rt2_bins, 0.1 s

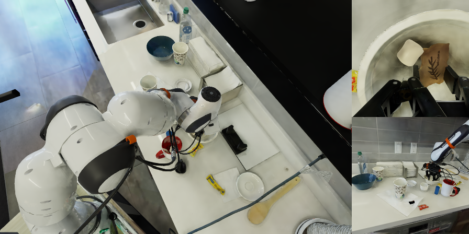R 606 -107 14, 4 0 -100, 98 18 4, 36. Camera 224 -262 927, 34 29 -89, 65 -76 0

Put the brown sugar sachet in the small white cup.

0 129 129 139 126 127 129 254
